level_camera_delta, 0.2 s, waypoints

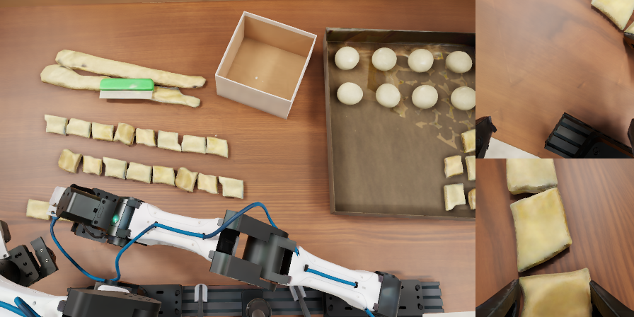R -346 902 146, -60 78 17, 28 0 96, 47. L -406 791 22, -9 98 17, 86 -1 51, 94. Camera 919, -1 96 29, 100 1 0

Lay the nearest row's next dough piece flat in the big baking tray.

R500500500500500500495 L500500500500500500500
